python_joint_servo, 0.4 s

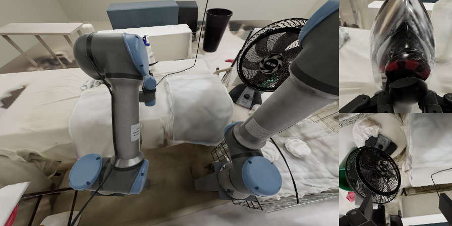R joints 1 -93 28 -23 -62 88, 261 -538 721, 47 3 -88, -3 100 2, 87. L joints -93 -135 -111 39 114 -13, 716 249 90, 82 37 -43, 41 -91 0, 31. Camera -49 3 660, 57 3 -82, 3 -100 -1
right.servo_j([0.017, -1.623, 0.481, -0.407, -1.080, 1.542])
right.gripper.move(0.087)
left.servo_j([-1.617, -2.354, -1.945, 0.676, 1.997, -0.230])
left.gripper.move(0.031)

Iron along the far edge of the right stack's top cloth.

right.gripper.move(0.088)
left.servo_j([-1.637, -2.163, -1.947, 0.379, 2.032, -0.314])
left.gripper.move(0.000)
